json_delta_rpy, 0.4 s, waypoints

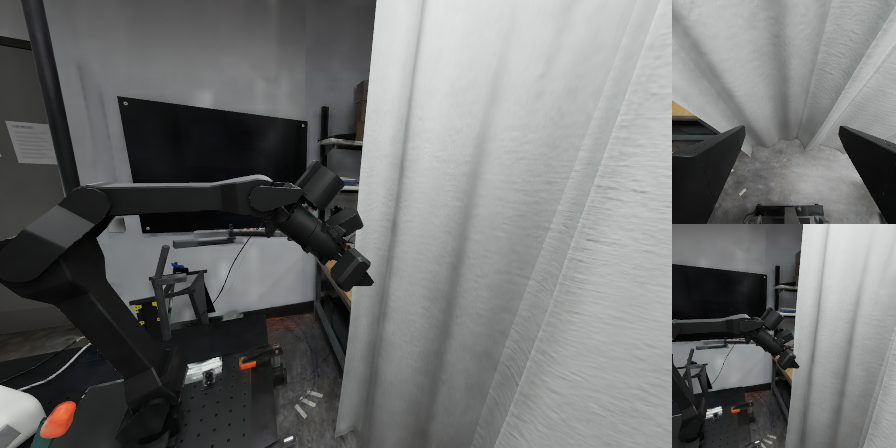R 368 7 295, 77 0 -64, 0 -100 0, 86. Camera 170 -345 504, 36 89 -27, 93 -36 7

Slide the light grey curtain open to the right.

{"arm": {"position": {"x": 112.1, "y": 97.8, "z": -26.4}, "rotation": {"roll": -2.6, "pitch": -12.8, "yaw": 7.8}}}
